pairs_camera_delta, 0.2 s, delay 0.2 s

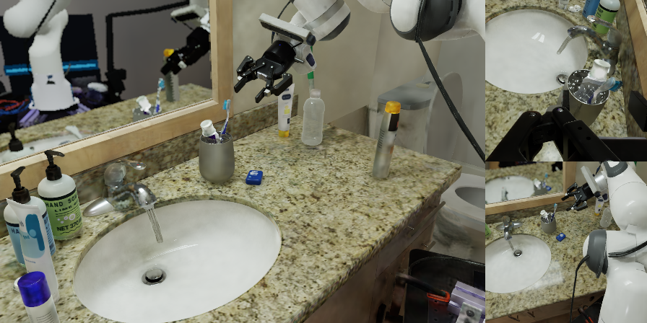R 12 -166 1054, -60 72 -35, -79 -45 42, 62. Camera 527, 0 -89 -45

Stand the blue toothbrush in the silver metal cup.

position x=+18 y=-38 z=+13 rotation rx=+0.1 ry=+0.0 rz=-0.6 grip=+26
